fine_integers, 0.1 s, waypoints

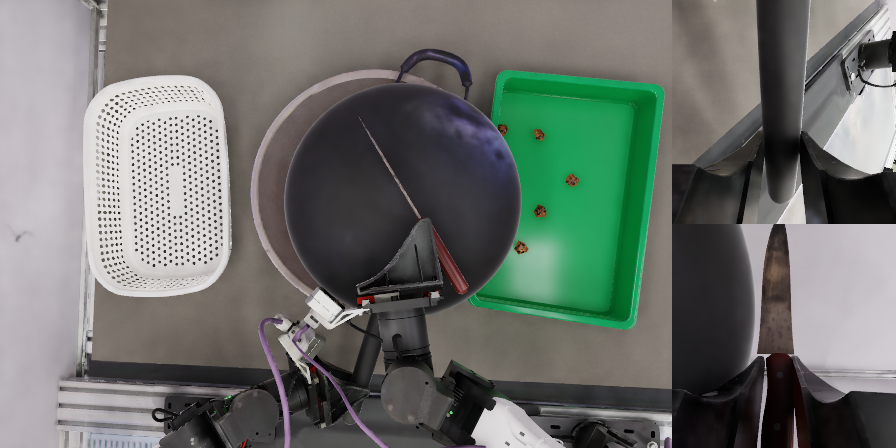R 321 -22 239, 99 15 -5, 6 -4 100, 23. L 91 64 85, 30 -82 -48, -39 -56 73, 28. Camera 301 3 857, 4 12 -99, 2 -99 -12
32080,-2247,23897,12070,13459,13255,2311,9090,6420,8472,21049,-2516,5723,2781

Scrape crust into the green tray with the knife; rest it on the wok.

32057,-2449,24240,12150,13133,13425,0,9126,6325,8473,21039,-2561,5689,0
